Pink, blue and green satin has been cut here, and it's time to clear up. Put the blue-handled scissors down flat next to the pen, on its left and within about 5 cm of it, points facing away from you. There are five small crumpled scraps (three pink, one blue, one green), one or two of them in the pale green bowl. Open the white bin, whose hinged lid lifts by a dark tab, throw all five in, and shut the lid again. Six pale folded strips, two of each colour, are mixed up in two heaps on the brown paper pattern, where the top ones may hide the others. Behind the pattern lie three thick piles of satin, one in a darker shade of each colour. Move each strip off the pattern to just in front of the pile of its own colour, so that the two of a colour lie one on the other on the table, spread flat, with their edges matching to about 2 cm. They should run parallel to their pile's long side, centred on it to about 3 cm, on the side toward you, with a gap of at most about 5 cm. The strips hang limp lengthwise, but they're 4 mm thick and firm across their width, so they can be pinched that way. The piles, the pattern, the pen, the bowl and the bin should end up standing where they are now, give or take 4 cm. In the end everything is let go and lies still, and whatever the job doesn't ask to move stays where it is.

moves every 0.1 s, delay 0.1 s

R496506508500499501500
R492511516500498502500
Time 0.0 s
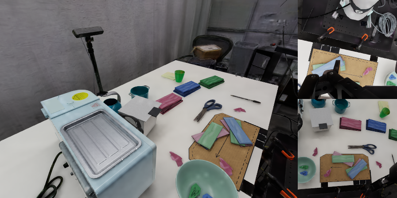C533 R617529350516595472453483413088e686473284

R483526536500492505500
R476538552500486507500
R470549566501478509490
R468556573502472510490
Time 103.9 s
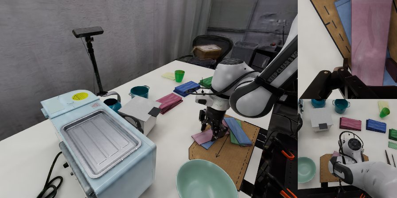C533 R566630369500600500536500407060e625476326

R501500499499500500460
R501500499499500500460
R501500499499500500460
hold
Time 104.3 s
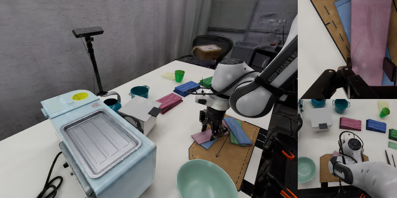C533 R566630369500600500536500407055e625476326

hold
hold
hold
hold
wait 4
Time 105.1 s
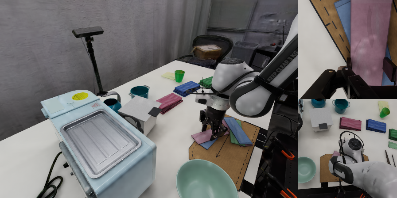C533 R567630370500600500535500406055e625476326

hold
hold
R501491499
R501481499
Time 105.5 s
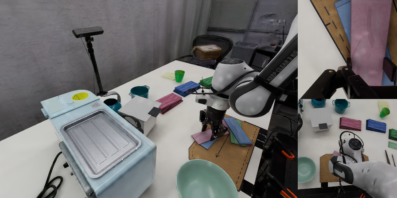C533 R567630370500600499536499407055e625476326

R499462502
R496444506501499501490
R485438526502494501490
R476438545502490502490
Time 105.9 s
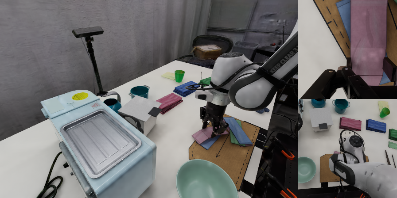C533 R566623370501600498537497407055e629474324

R467453565502485501490
R461469579502482500490
R456490586502480500490
R451507589501480499490
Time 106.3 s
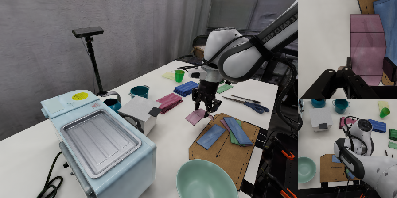C533 R557607385499600499550500413055e631474325

R452528584501482498490
R453542577501485498490
R463554556501490499490
R473559537501494499490
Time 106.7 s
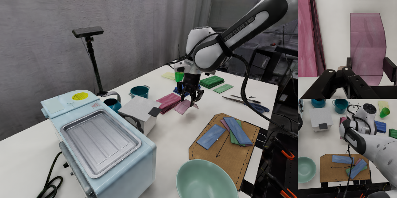C533 R546612407500600499564500424055e620484337

R482551521501497499490
R486540514
R488526512503499502490
R490516512504500503490
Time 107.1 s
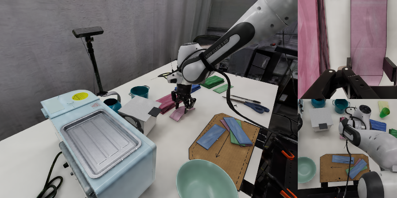C533 R543628412503600496567496426055e613495346

R492509510504500503490
R494506509504500502490
R494504508504500502490
R494502508504500502490
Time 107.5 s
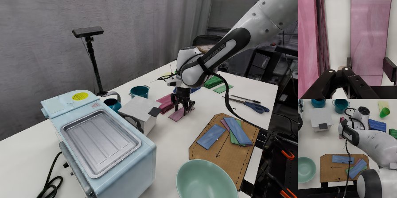C533 R543631412502600496567496426055e611497347

R494501508504500502490
R494501508504500502490
R494501508504500502490
R494501508504500502490
R495501507503500502490
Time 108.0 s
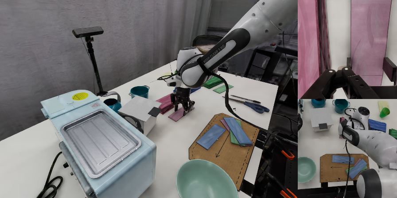C533 R543631413501600497567497426055e611497347

R497501505
R499501503
hold
hold
